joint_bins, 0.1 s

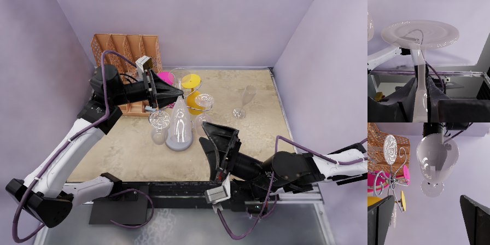R joints 100 43 58 -15 35 -90, 82 -44 430, 42 91 -1, -1 1 100, 89. L joints -27 66 69 -3 47 -91, 215 23 442, 26 -97 -1, 3 -1 100, 12. Camera -112 11 856, 48 -1 -87, -1 -100 0

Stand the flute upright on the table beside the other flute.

128 128 128 128 128 128 255 128 128 128 128 128 128 0
